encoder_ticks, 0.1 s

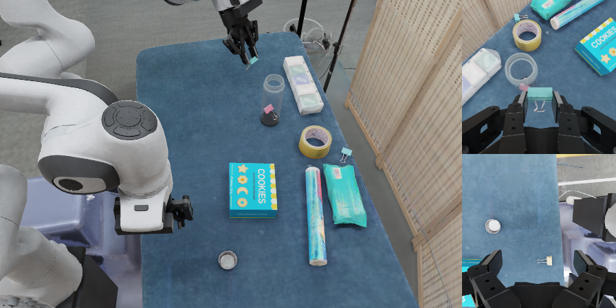R joints 1 -40 0 -155 0 112 46, 318 -239 302, -5 0 -100, -100 -1 5, 85. L joints -46 -9 58 -135 -31 143 34, 549 317 271, 36 -36 -86, -68 -73 2, 29. Camera 454 -563 999, 3 58 -82, 100 -4 0
2060,1589,2052,287,2050,3318,2572,85,1528,1945,2712,510,1701,3675,2436,29

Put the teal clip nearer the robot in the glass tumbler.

2060,1589,2052,287,2050,3318,2572,85,1487,2111,2811,629,1456,3486,2723,0
